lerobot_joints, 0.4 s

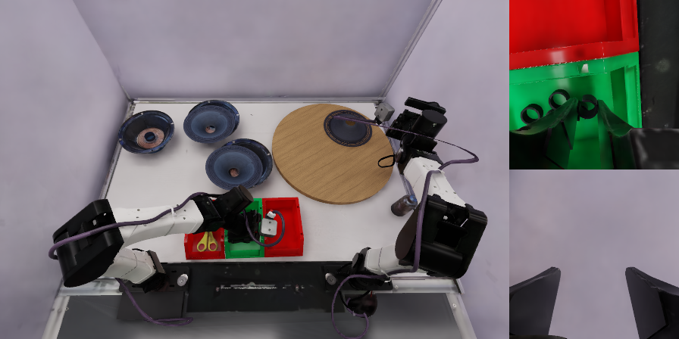R joints -22 84 56 15 1 -88, 425 -514 272, 90 -38 -23, 20 -12 97, 70. L joints -58 83 41 -18 23 31, 118 23 52, -9 -59 -80, -99 10 3, 19. Camera -112 10 856, 51 -1 -86, -1 -100 0
{"right_j1.pos": -21.5, "right_j2.pos": 83.8, "right_j3.pos": 55.7, "right_j4.pos": 14.7, "right_j5.pos": 1.4, "right_j6.pos": -87.8, "right_grip.pos": 80, "left_j1.pos": -57.9, "left_j2.pos": 83.5, "left_j3.pos": 40.9, "left_j4.pos": -17.5, "left_j5.pos": 23.1, "left_j6.pos": 30.6, "left_grip.pos": 22}

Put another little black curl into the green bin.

{"right_j1.pos": -21.5, "right_j2.pos": 83.8, "right_j3.pos": 55.7, "right_j4.pos": 14.7, "right_j5.pos": 1.4, "right_j6.pos": -87.8, "right_grip.pos": 81, "left_j1.pos": -57.7, "left_j2.pos": 84.9, "left_j3.pos": 41.2, "left_j4.pos": -17.3, "left_j5.pos": 22.7, "left_j6.pos": 30.7, "left_grip.pos": 6}
